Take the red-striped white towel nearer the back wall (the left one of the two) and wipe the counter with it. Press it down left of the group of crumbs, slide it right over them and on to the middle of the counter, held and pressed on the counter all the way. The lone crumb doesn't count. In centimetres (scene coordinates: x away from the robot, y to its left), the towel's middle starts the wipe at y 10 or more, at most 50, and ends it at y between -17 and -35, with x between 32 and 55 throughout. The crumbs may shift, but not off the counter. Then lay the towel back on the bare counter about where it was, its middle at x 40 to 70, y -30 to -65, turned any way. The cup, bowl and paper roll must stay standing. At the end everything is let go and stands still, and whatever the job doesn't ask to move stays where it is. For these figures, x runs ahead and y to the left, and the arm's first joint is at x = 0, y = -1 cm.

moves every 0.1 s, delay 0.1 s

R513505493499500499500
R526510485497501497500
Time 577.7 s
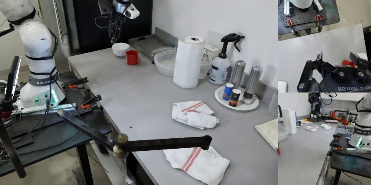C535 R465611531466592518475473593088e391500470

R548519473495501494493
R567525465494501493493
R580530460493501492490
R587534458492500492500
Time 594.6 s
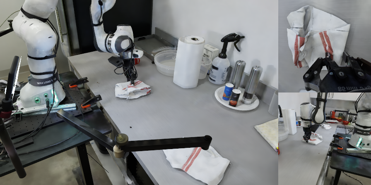C535 R492684533509599488450515586043e439523510

R525507426499497502490
R526507427499497502490
R526507429500497502490
R528507433500497502490
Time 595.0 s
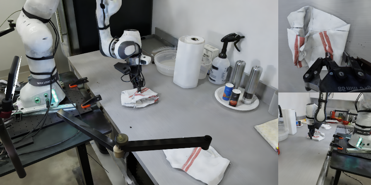C535 R501684513509599487451515586043e445523501

R526504446500496501490
R524502461501496501490
R515502479501496501490
R507502492501496501490
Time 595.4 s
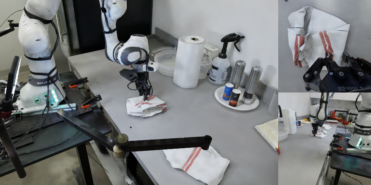C535 R510684497508599487451516586043e449524493

R502502499500497501490
R499502501500497501490
R499502501500497501490
R499502501500497501490
R499502501500497501490
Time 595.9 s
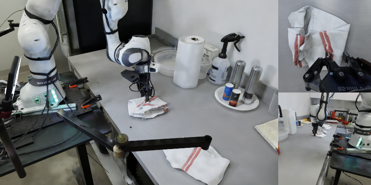C535 R511684495508599487450515585043e450524491

R499502500
R499501500
hold
hold
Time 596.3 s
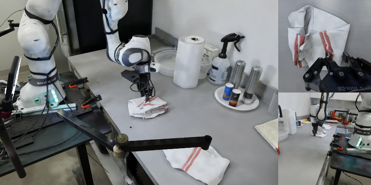C535 R511684496508599487448515584043e450524491

hold
hold
R499497499492500495490
R498495498487500492490
R499493499485501491490
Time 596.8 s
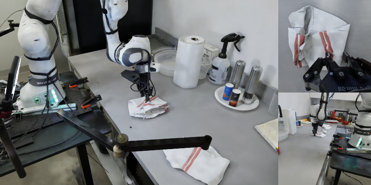C535 R511684495509598485447518583043e449525493

R499488500484502489490
R501484499485503488490
R504472493491502491490
R508461489497502495490
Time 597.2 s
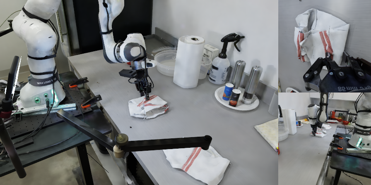C535 R512682496519593468447537577042e443525508

R512441481502502498490
R516423475506501501490
R520407473508499502490
R519400474511499503490
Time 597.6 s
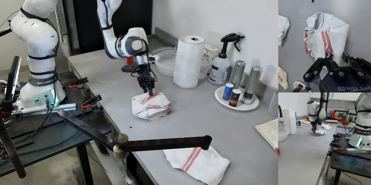C535 R518669490519593467447538576042e437519503

R525405474512498504490
R531414474512498505490
R544435471510497504490
R556452467508497504490
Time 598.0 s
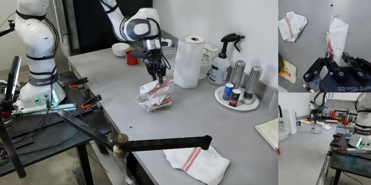C535 R528646481516596475444529577042e431510487

R567473464506498503490
R575488462505498503460
R582498461504499502467
R586504460503499502468
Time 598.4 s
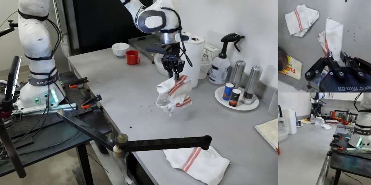C535 R546636469514597482441523577032e436512483

R589504460503499502468
R591502460503498502490
R593499460504498502490
R592497461504499501490
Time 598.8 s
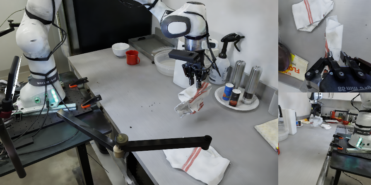C535 R568638457510598484438519577032e453526481

R572497472
R569503483502499498490
R564509494502498498490
R537522514502498498490
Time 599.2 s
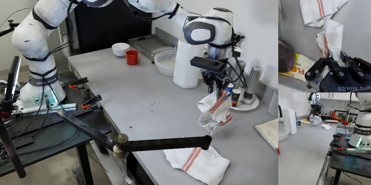C535 R585641447507599487437515577032e466544475

R514533527502499498490
R492537539
R482534544500500496490
R474532546500502496490
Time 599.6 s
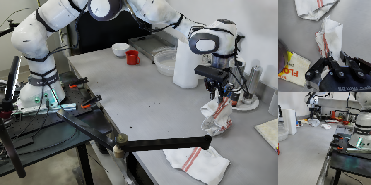C535 R588655453506599489435512575032e471554476

R466530546500503496490
R461528543500504496490
R459525541501504496490
R461518536501504496490
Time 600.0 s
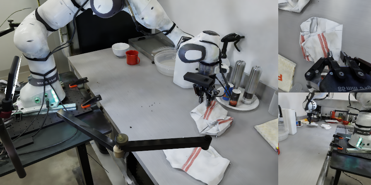C535 R581671468506599488433513573032e470553483

R465513532501505496490
R470506527501505496490
R474502523501505496490
R478498520501504496490
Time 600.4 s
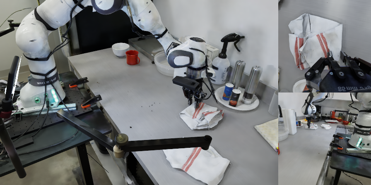C535 R572681478507599488433513573032e469552489

R479497519501504497490
R482494514501504497490
R485494510501504498490
R488493506501505498490
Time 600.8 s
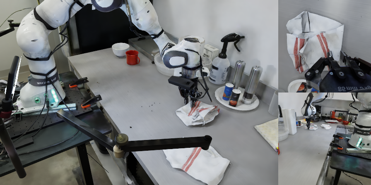C535 R568683482508599488433514573032e468550491

R490493504501505498490
R491493503501504498490
R491492503501504498490
R491493502501504499490
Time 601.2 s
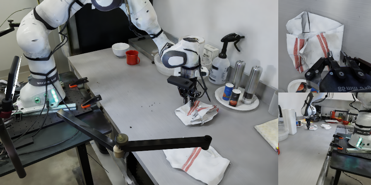C535 R567683483509599489434514574032e467549491

R493493500
R497494498
R500495496
R502497495
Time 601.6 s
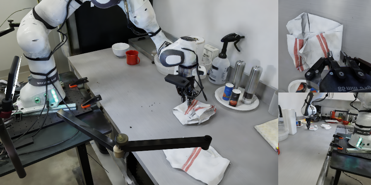C535 R565681484508599490437513576031e466547492

R503499496
R503500498
R503501500
R503501500
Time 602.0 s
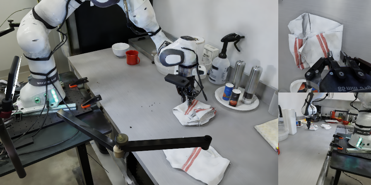C535 R565681483509599489437514577031e466546492

R503501500
R503501500
R503501500
R503501500
R503501500
R503501500
R502501500
R502502500
R501502500
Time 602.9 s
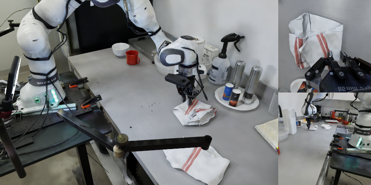C535 R565680483509599489437514576031e466546492

R501502500499499500525
R501501500499499500525
R500500500499499500525
R500498499500500500518
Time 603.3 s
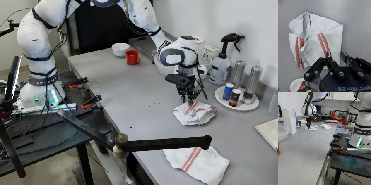C535 R566680484509599489437514576048e466546492

R500484499500500500508
R499471498
R492452497
R483437497
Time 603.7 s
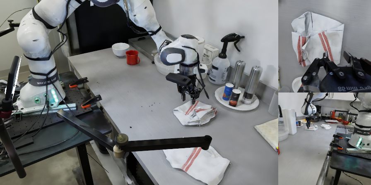C535 R567678483511599489437516576057e465545492

R468430494
R456430492500499504500
R452442492500499504500
R453454493500499504500
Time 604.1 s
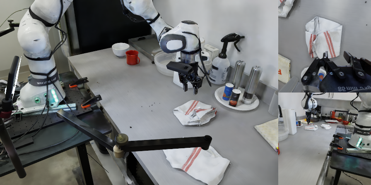C535 R566658481512599489438517577057e458534491

R461471495500499504500
R469484497500498504500
R475493498499498504500
R480496498499498504500
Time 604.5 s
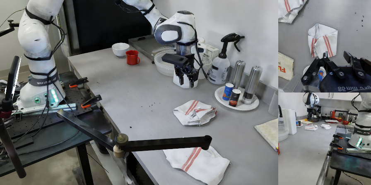C535 R560652480512599490438516577057e452526490

R482497499499498503500
R484495499499498503500
R486494499
R490494500
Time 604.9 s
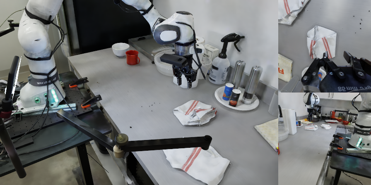C535 R558652480510599489437515576057e451525490

R494496500
R498498500
hold
R502502501
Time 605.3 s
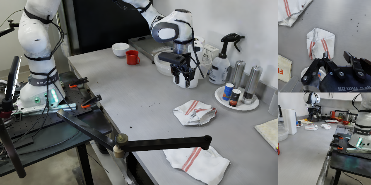C535 R555650480509599489436514576057e450523489

R502503501
R502502501
R502502500
R502502500
R502502500
R502502500
R502502500
R502502500
R502502500
R503502500
R503501500
R503501500
R503500500
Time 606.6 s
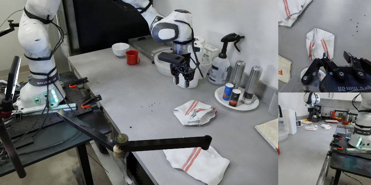C535 R555651480509599489436514576057e450523489

R503500500
R503500500
R503500500
R502500500
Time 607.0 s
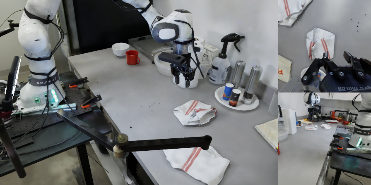C535 R556651480509599489436514576057e450524489

done
